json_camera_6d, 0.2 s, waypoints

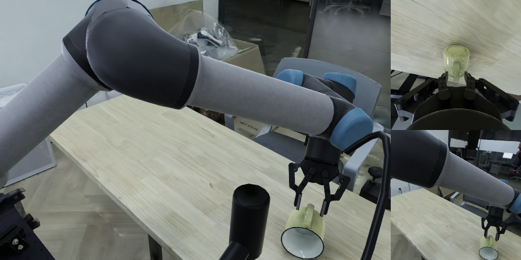R 266 174 781, -21 98 5, 92 21 -33, 45. Camera 689, 0 -84 -54
{"arm": {"position": [0.266, 0.174, 0.781], "rotation": [0.331, 0.023, 0.943, 0.921, 0.210, -0.328], "gripper": 0.045}}

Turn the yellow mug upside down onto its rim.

{"arm": {"position": [0.266, 0.175, 0.783], "rotation": [0.306, 0.137, 0.942, 0.921, 0.208, -0.329], "gripper": 0.045}}
